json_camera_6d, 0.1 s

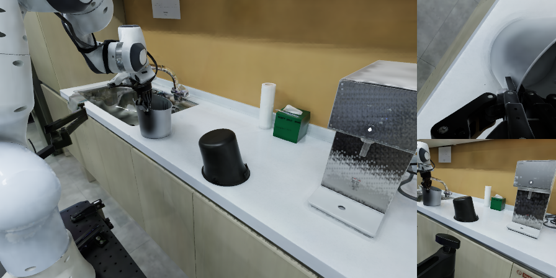R -257 -112 1003, 3 78 62, 15 -62 77, 5. Camera 520, 0 -88 -48
{"arm": {"position": [-0.257, -0.112, 1.003], "rotation": [-0.988, -0.071, 0.134, 0.149, -0.619, 0.771], "gripper": 0.005}}

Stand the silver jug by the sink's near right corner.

{"arm": {"position": [-0.258, -0.110, 1.010], "rotation": [-0.991, -0.066, 0.118, 0.133, -0.639, 0.758], "gripper": 0.000}}
